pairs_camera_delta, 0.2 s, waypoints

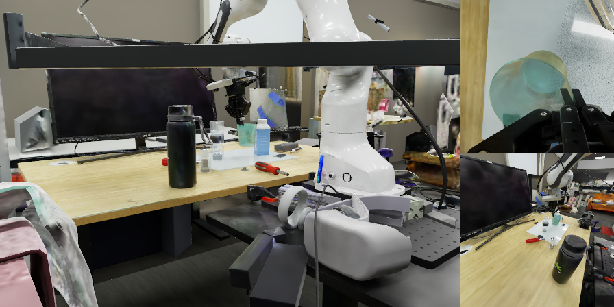R 39 -117 1462, 13 99 7, -69 4 72, 4. Camera 286, 0 -98 -18

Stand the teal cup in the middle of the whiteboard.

position x=-8 y=+24 z=+27 rotation rx=+0.6 ry=-1.7 rz=+1.4 grip=-4
